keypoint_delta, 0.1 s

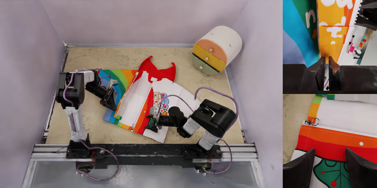R 33 935 308, -93 32 17, 18 -1 98, 57. L -148 915 384, 80 49 -33, 47 -87 -14, 7. Camera 971, 0 89 46, 100 0 0

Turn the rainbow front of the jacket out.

R504506497504507504503511495 L492507503496508501503495501
